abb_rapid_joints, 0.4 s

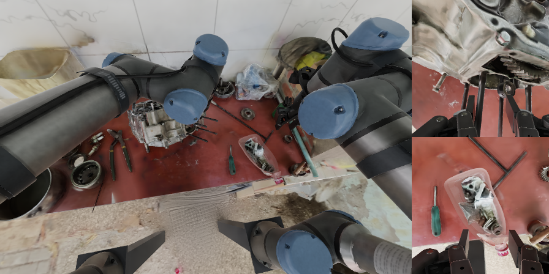R joints -81 -72 -115 -83 90 16, 371 -378 260, -1 0 -100, -13 -99 0, 46. L joints -119 -106 -92 -71 98 -83, 471 -66 195, 7 11 -99, 80 -60 -1, 37. Camera 146 -24 697, 44 -14 -89, -15 -99 8
T_ROB_R: MoveAbsJ [-80.7,-71.9,-115.3,-83.0,90.3,16.0], vmax, fine, tool0;
T_ROB_R: g_MoveTo 46.0;
T_ROB_L: MoveAbsJ [-119.0,-105.9,-92.3,-71.3,98.0,-82.7], vmax, fine, tool0;
T_ROB_L: g_MoveTo 36.5;

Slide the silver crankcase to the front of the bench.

T_ROB_R: g_MoveTo 46.2;
T_ROB_L: MoveAbsJ [-119.6,-107.6,-90.0,-72.2,98.0,-86.8], vmax, fine, tool0;
